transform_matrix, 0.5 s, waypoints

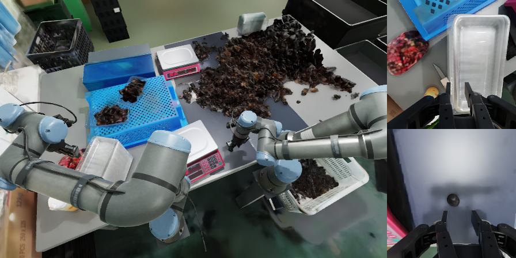R 245 -192 62, 0 0 -100, 0 -100 0, 41. L 391 581 308, -4 -8 -100, -53 -84 9, 25. Camera -90 207 1055, 47 -19 -86, -37 -93 0
right matrix: 1.000 0.004 -0.002 0.245 0.004 -1.000 0.004 -0.192 -0.002 -0.004 -1.000 0.062; gripper: 0.041
left matrix: 0.848 -0.528 -0.044 0.391 -0.530 -0.844 -0.078 0.581 0.005 0.090 -0.996 0.308; gripper: 0.025

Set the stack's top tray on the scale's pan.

right matrix: 1.000 0.004 -0.002 0.245 0.004 -1.000 0.004 -0.192 -0.002 -0.004 -1.000 0.061; gripper: 0.042
left matrix: 0.848 -0.429 -0.311 0.425 -0.530 -0.683 -0.503 0.607 0.004 0.591 -0.807 0.278
